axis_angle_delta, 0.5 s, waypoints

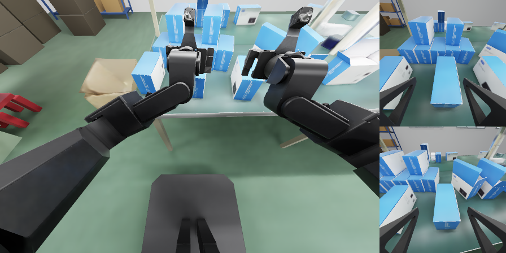R 577 -215 185, 93 -11 -34, -11 -99 0, 99. L 625 18 171, 92 -12 -36, -13 -99 1, 99. Base. Camera 217 27 382, 50 -1 -87, 0 -100 0

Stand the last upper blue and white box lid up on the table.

right position: 8.2 7.7 -0.9; rotation: 0.28 0.02 -0.96 2.4; gripper: 10.0
left position: 5.5 4.2 -0.2; rotation: -0.12 -0.81 -0.58 1.0; gripper: 10.0
base: 0.0 0.0 0.1
